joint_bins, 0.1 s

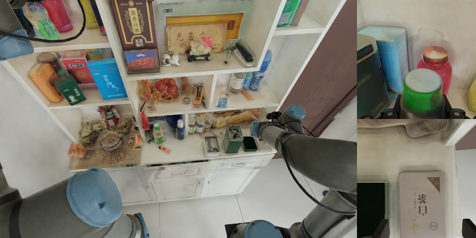R joints -107 -107 -116 -39 93 -13, 488 -582 68, 17 -2 -98, -7 -100 0, 88. L joints -66 -91 -55 -60 83 4, 628 399 800, 88 23 -41, 25 -97 0, 47. Camera -44 -18 972, 64 -4 -77, -8 -100 -2

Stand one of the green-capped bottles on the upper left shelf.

128 128 128 128 128 128 254 127 126 130 129 128 128 21
